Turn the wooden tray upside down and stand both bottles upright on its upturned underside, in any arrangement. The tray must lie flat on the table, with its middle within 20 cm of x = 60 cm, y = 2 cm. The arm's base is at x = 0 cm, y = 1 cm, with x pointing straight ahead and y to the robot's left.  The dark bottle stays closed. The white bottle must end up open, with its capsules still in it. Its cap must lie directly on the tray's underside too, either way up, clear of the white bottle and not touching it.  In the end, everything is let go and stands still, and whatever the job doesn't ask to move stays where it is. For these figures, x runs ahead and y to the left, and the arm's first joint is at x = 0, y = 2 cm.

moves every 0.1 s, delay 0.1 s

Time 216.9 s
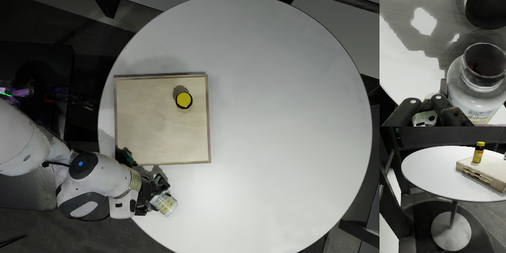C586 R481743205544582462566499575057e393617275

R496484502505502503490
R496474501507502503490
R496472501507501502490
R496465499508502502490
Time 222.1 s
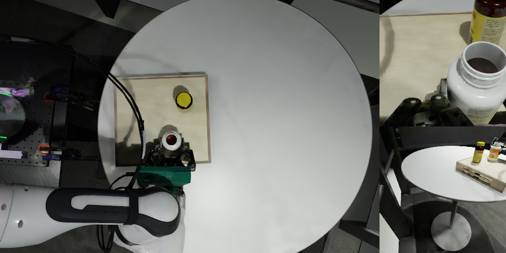C586 R489723256501557582600501498057e388628237

hold
R500501500
R500503500
R500504500
R501505500
R501506500
R502507499
R502508499
R503509499
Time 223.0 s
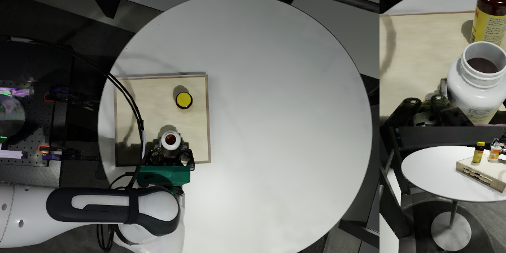C586 R489723256501557582600501498057e388628237

R503508500
R504507500
R504507500
R504507500
R504507500
R504507500
R504507500
R500500500500500500490
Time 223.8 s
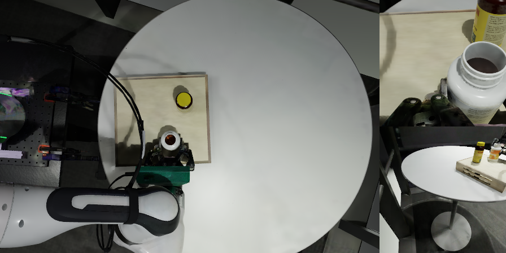C586 R488724256501557582600501498057e388628237

hold
R500499500
R500498500
R499497499
R499497499
R499497499500500500531
R499497499500500500531
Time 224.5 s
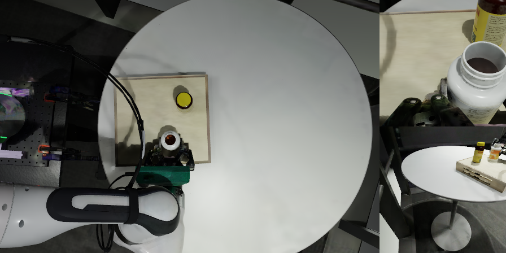C586 R488724256501557582600501498057e388628237

R499497499500500500531
R499497500500500500522
R499497500500500500513
R499497500
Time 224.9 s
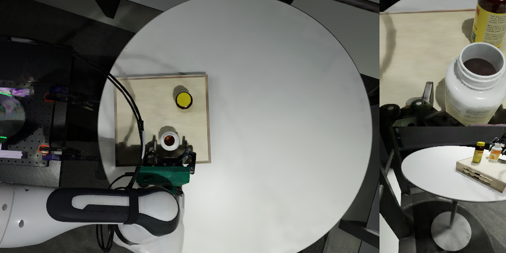C586 R488724255501557582600501498087e388628237

R499497500
R499497500
R499497500
R499497500
R499497500
R499497500
R499497500
R499495491
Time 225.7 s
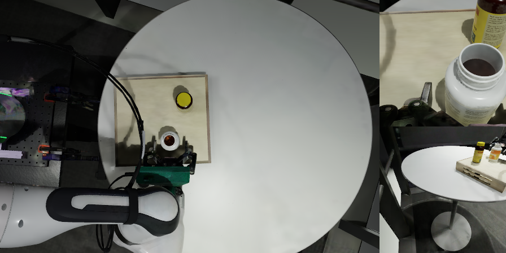C586 R489724255501558582600501498088e388628237

R499493482
R499489467498499500500
R499486455496498500500
R496486450487495498500
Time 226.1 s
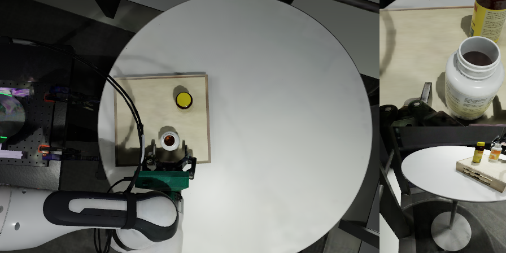C586 R488722250502559580600500498088e387627237

R494489450480492497500
R488494458474490497500
R484497466471489497500
R481504474469490496500
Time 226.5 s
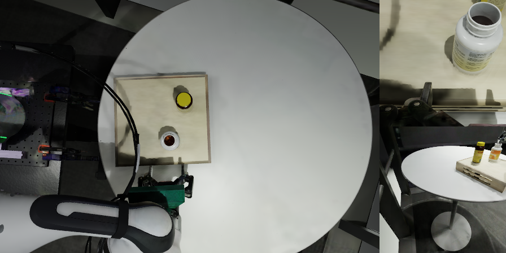C586 R486719237500571570600498503088e386625237

R476509480468490496500
R469513483468490496500
R465515485468490496500
R461515485469490495500
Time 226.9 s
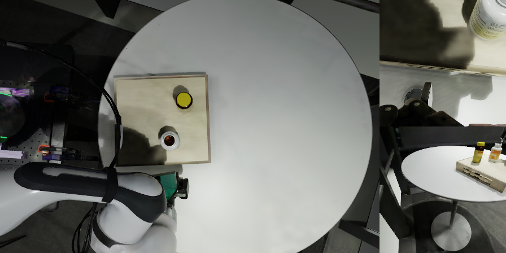C586 R481721228497591541599497514088e381615248

R458516484469490495500
R456515485472490496500
R456514485475492497500
R468510492483495498500
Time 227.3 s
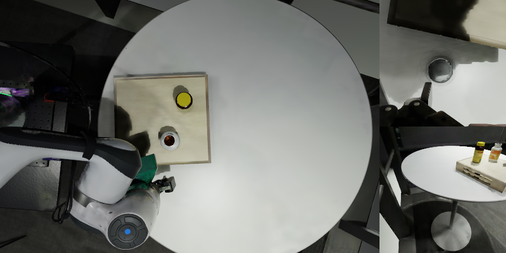C586 R472725222498599512597499525088e373606258

R480506497490498498500
R491503500495500499500
R497502500
R500502500
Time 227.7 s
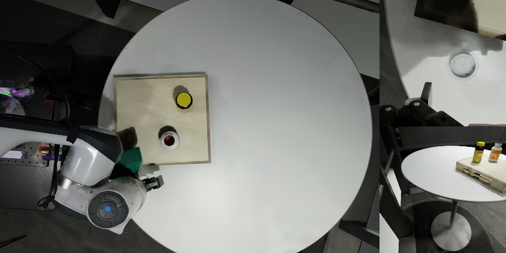C586 R465726221500600502596500529088e368603262

R502503501
R502503501
R502502501
hold
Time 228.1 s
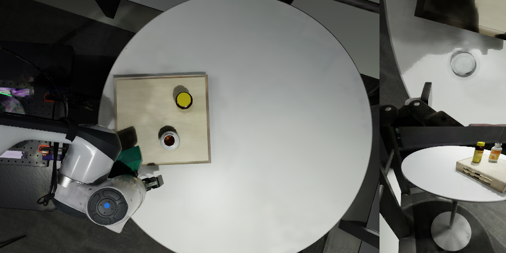C586 R465726221500600500596500528088e368603263

hold
hold
hold
R501514499
R501527499500501500500
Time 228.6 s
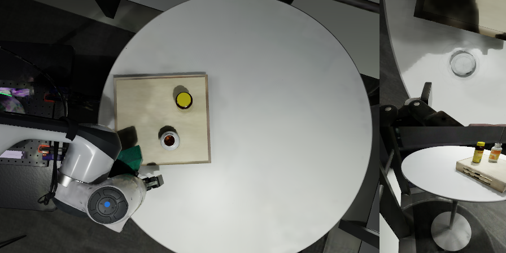C586 R465727221500600500596500528088e368603263

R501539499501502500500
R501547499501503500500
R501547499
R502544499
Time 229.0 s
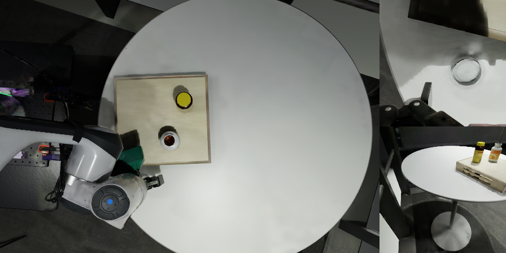C586 R465736221500600500597500526088e372605260

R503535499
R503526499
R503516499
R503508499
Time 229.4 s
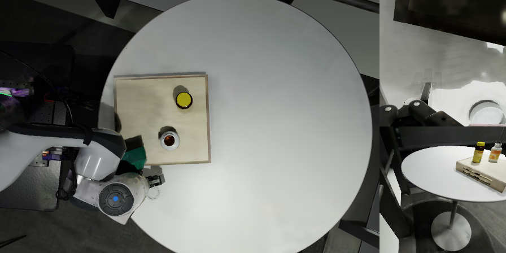C586 R464746221500600500597500525088e376608257

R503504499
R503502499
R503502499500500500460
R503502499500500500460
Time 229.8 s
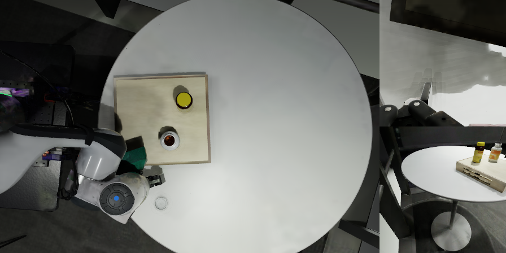C586 R464748221500600500597500525086e377609256

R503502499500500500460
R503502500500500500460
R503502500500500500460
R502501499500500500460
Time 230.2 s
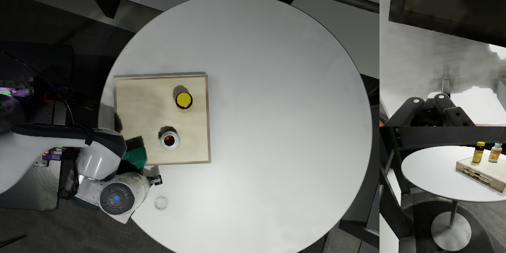C586 R465748221500600500597500525048e377609256

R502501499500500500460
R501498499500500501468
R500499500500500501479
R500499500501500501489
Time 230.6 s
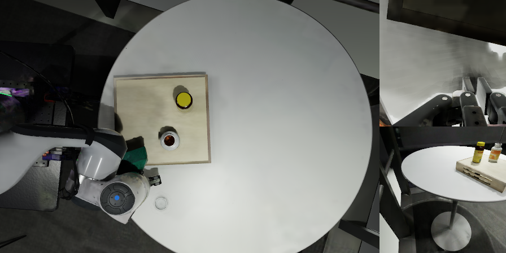C586 R465748220500600500597500525006e377609256

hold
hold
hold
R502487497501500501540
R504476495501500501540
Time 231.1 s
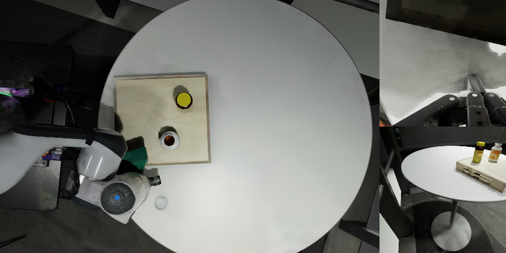C586 R465748220500600500597500525002e378609256

R512470484501496501540
R519467474501491501540
R525476466501486501540
R529488461502483501537
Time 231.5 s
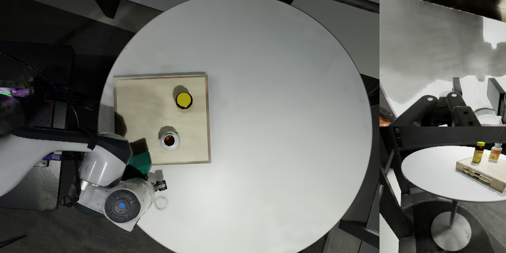C586 R470741215501600499596500529038e378609256

R528500464502484501527
R525508468502487501517
R517509479502491502507
R510506489502494502500
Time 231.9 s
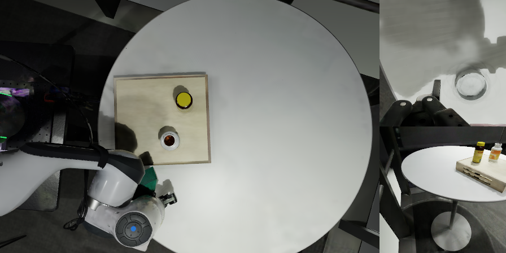C586 R477739205501600499592499540070e381613251

R505502496502496502500
R502498499501496501500
R500497500501497501500
R499497501501497501500
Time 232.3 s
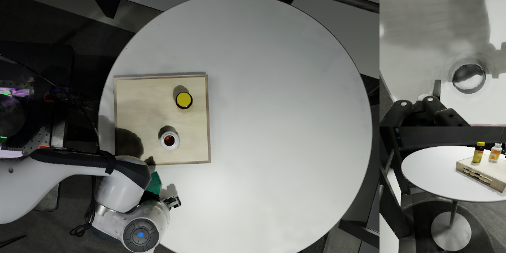C586 R479740203501600499591500542070e384616249

R499497501
R499498501
hold
hold
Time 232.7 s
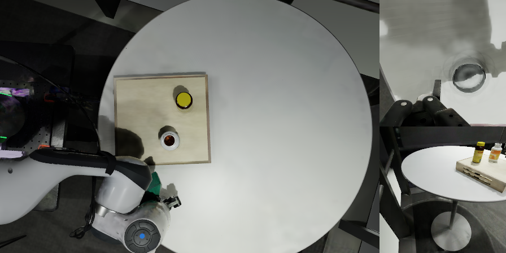C586 R479740203500600500590500544070e384616249

hold
hold
hold
hold
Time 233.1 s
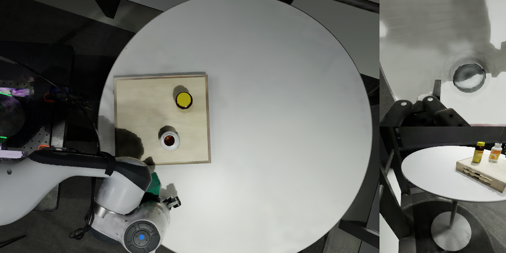C586 R479740203500600500590500545070e384616249

hold
R500512500
R501523499
R502528499
R503528498
R505520496
R506511495
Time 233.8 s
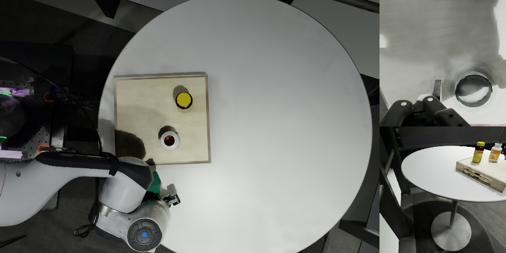C586 R478745204498600502589501545070e385618247

R506505494498500498500
R506501494498500498500
R506501494498500498500
R505502494498500498500
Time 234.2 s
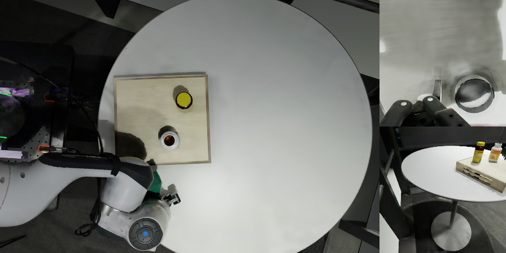C586 R478748204498600502589501545070e386619247

R504503495498500498460
R503503497498500499460
R502503499499500500460
R501502501499500500460
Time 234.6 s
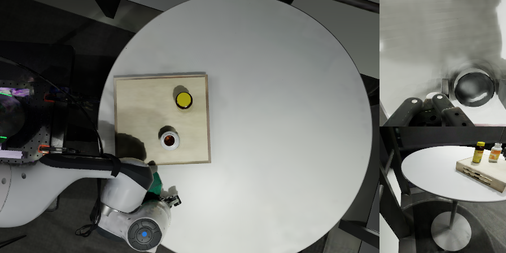C586 R479748203500600501589500545050e386620246

R501501502500501500460
R500502502500501500461
R499502502500501500461
R499502502500501500461
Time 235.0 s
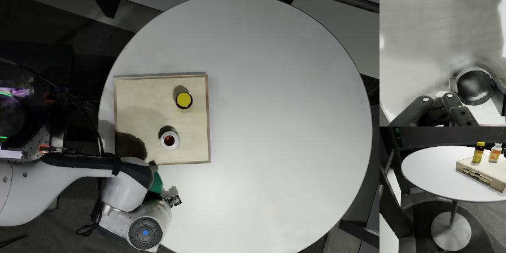C586 R480748202500600500589500545039e387620247

R499502502
R498502501
R498489502
R498476502
R497456504501499500490
R496436506501498500490
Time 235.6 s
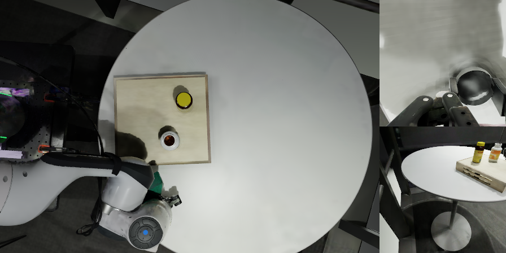C586 R480747202500600499589500545039e386619248

R491422516501496501490
R488416526502493501490
R481423542502491501490
R475433554502489501490
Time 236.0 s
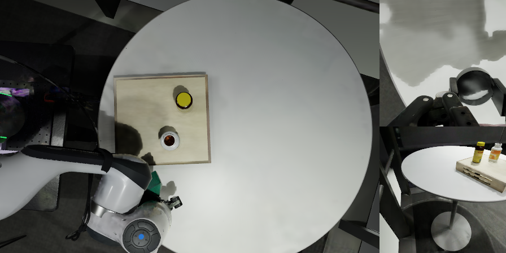C586 R481729205501600498588500547039e381613253

R468451565502488502490
R463464572502488502490
R459477575502488502490
R458485576502487502490
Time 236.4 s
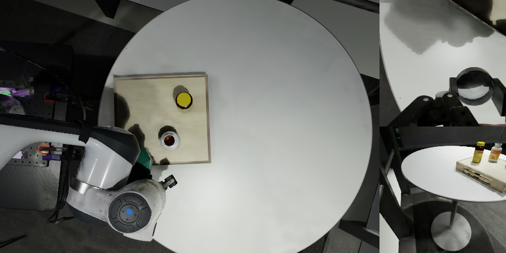C586 R478716221501600498583500556039e372605262

R457490575502487502490
R459492573501488501490
R462505566501489500490
R465518560501490499490
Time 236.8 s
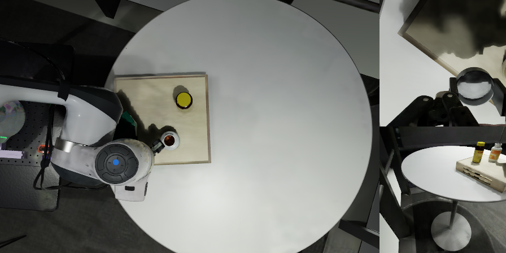C586 R470715244499600500576501565039e364600271

R472533542500491498490
R477542527500493499490
R484539512501495499490
R489532504501497499490
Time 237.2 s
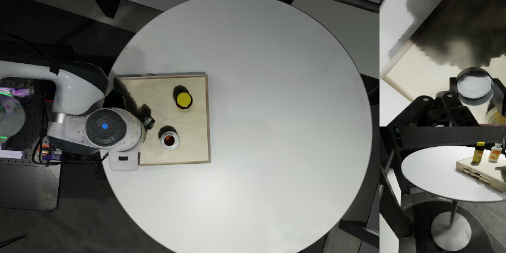C586 R464725257499600500571501571039e362599275

R494522499
R497514498
R497509497
R497506496499497500490
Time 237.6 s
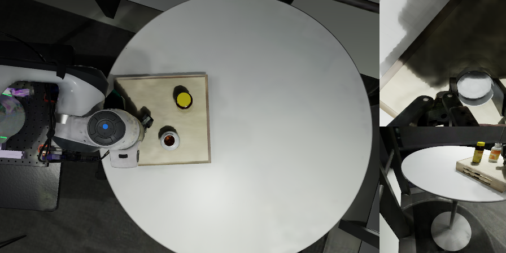C586 R463733259500600501571499571039e365600274

R497503496499497500490
R497501496
R497499496
R497498496
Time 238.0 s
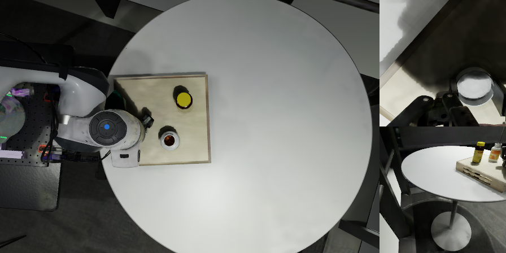C586 R463735259500600501570499571039e366600273

R497498496
R497498496
R497498497
R497498497
R497498499
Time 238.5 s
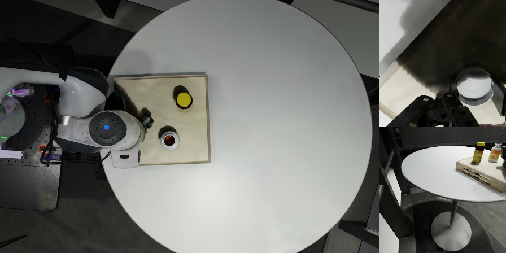C586 R463735258500600501569500572039e366600273

R497498500
R497498501
R498498501
R499498501
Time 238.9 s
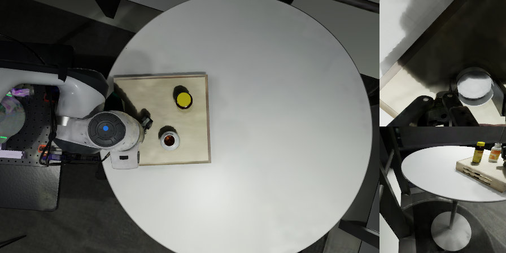C586 R462735257500600501569500573039e365600273

hold
hold
hold
hold
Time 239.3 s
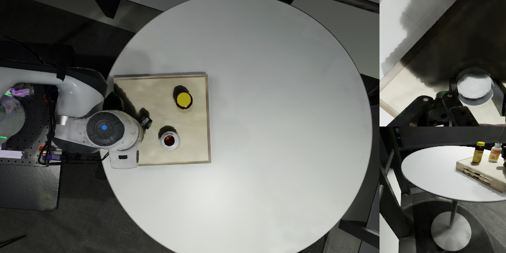C586 R462734258500600500569500573039e365600273

hold
hold
R500501500500501500519
R500501500500501500519
R500500500500501500519
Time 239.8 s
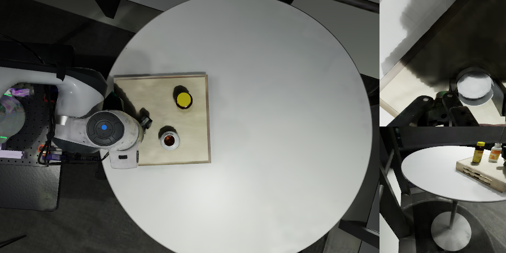C586 R462734258500600500569500573043e365600273

R500500501500500500511
R500484501
R500468501
R499443501
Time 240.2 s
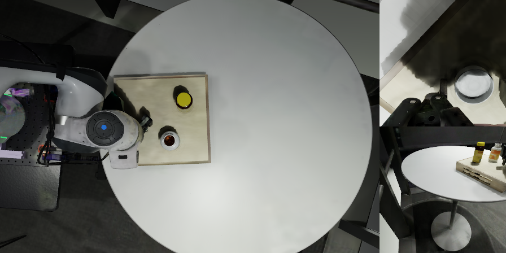C586 R462733257501600500569500573058e363599274

R498424502
R495411503
R491406503
R479410502
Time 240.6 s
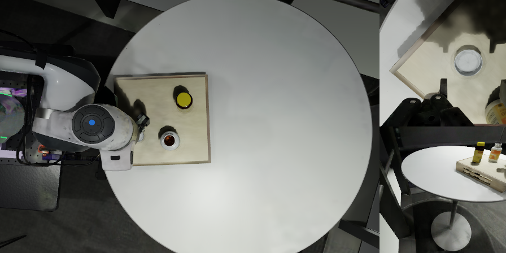C586 R462714257501600498569501572058e354597279

R469416500503499501500
R449439498503499501500
R434459496503499501500
R431480497504499501500
